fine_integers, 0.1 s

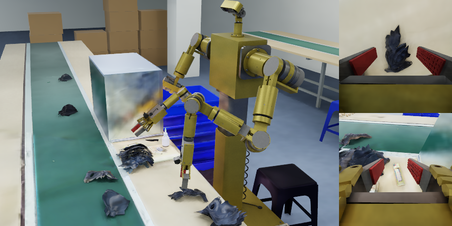R 532 -128 81, 82 5 -58, 9 -100 3, 51. L 471 431 63, 8 -3 -100, -31 -95 0, 82. Camera 990 1676 870, -32 -88 -34, -94 34 0
53153,-12760,8150,-27729,-1414,-14419,5113,47146,43133,6299,30828,-4842,1323,8203

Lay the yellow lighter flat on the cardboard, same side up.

55221,-13047,6437,-27384,-2046,-14680,5274,47156,43132,6306,30827,-4836,1327,8300
